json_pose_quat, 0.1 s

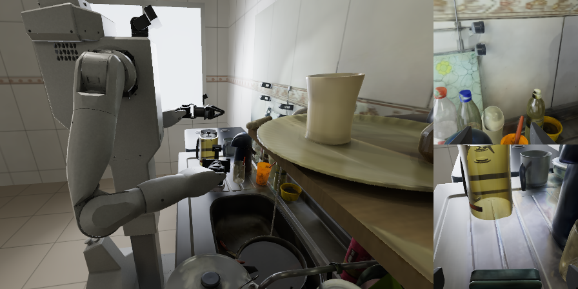R 392 14 329, 12 97 -21, 99 -13 -4, 89. L 448 185 551, 95 -31 1, -31 -95 -1, 43. Camera 260 -955 784, 13 93 -34, 99 -14 0
{"right": {"position": [0.392, 0.014, 0.329], "rotation": [0.427, -0.594, -0.502, -0.462], "gripper": 0.089}, "left": {"position": [0.448, 0.185, 0.551], "rotation": [0.110, 0.696, -0.114, 0.701], "gripper": 0.043}}

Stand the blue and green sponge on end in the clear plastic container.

{"right": {"position": [0.391, 0.007, 0.361], "rotation": [0.423, -0.595, -0.504, -0.462], "gripper": 0.090}, "left": {"rotation": [0.110, 0.695, -0.114, 0.701], "gripper": 0.044}}
